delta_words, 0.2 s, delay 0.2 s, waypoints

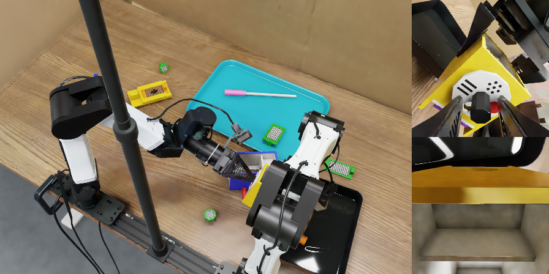R 174 925 455, -33 94 -10, -41 -24 -88, 70. L 101 903 495, 85 27 -46, -2 -84 -54, 34. Camera 1067, -1 83 56, 100 1 0

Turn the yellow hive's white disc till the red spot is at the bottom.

R right 0 tipaway 0 close 42 L right 0 tipaway 0 close 30
